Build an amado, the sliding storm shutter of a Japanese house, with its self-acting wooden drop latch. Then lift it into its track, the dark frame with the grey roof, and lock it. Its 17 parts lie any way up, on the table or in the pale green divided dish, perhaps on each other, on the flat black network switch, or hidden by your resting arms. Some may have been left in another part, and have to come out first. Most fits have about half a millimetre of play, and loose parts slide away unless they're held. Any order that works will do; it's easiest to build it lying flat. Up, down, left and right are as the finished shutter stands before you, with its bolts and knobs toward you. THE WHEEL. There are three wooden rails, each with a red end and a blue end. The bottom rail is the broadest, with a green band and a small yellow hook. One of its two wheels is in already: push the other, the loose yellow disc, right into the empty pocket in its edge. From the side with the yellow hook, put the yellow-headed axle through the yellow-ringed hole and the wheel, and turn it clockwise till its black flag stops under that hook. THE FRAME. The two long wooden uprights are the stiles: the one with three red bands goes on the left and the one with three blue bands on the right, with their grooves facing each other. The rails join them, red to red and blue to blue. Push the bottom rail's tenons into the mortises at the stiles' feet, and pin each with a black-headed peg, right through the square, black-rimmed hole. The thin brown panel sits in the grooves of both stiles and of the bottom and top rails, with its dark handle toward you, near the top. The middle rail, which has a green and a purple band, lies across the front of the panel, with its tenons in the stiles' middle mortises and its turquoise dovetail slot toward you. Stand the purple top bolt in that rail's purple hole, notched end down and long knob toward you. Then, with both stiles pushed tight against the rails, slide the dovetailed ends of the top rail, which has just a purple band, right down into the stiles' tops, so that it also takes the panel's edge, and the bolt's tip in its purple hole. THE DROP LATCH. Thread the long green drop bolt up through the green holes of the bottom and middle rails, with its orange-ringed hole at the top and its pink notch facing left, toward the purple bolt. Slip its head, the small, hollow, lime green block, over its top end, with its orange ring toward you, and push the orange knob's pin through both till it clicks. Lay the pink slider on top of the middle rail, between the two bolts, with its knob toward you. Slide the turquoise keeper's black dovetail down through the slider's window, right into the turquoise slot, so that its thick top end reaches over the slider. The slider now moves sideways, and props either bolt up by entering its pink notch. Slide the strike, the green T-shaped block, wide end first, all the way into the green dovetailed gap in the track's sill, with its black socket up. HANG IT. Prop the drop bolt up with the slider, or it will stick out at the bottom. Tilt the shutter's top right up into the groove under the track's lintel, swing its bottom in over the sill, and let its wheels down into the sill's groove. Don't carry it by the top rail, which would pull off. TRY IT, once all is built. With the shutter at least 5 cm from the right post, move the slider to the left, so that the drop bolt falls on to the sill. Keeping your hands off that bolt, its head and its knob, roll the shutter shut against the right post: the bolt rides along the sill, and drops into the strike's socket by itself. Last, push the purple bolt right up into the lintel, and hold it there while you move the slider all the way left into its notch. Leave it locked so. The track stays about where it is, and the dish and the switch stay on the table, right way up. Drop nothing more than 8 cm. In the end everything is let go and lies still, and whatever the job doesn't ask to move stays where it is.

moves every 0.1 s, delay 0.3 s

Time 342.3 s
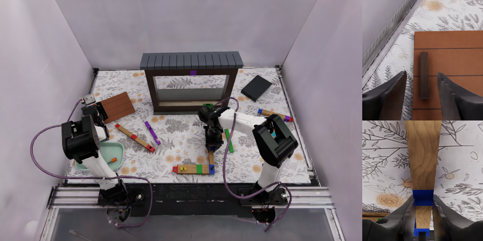C559 R528736348495600501600505499020 L380726401456528585589501546039

L502501498
L501504497
L501505497
L501505498
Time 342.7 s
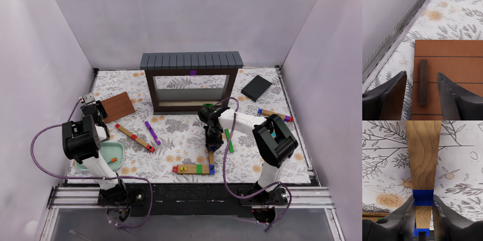C559 R528736348495600501600505499020 L380723402454524586588500547039

L501503499
L501502499
L501502499
L500502499
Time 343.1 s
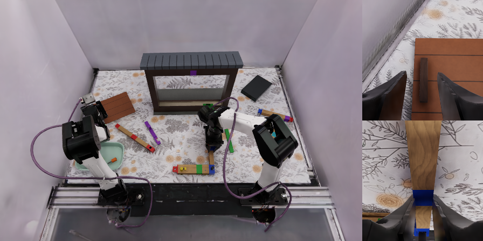C559 R528736348495600501600505499020 L380724401454525585588500547039

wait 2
L498508504
L496513508
L494516511
L494515511
L493508514
L493501515504500501500
L493500516504500501500
L494502514503500501500
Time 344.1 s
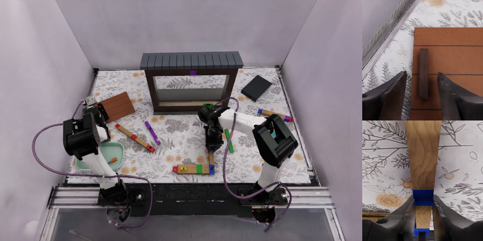C559 R528736348495600501600505499020 L380730401455529584588500547039

L494503514
L494503515503500501500
L494502514503500501500
L495501511
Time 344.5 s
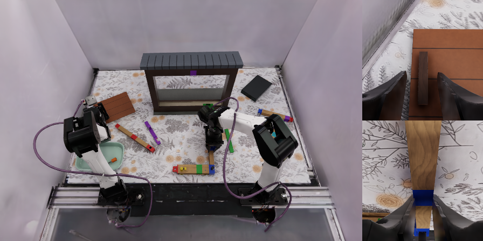C559 R528736348495600501600505499020 L379731403454528585588500547039

L495499509
L495497509503500501500
L496497509
L496498509
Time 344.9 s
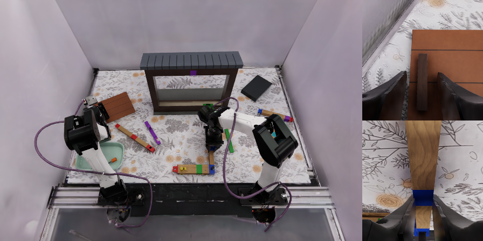C559 R528736348495600501600505499020 L379732405454527585588500547039

L497499507
L498499504
hold
hold
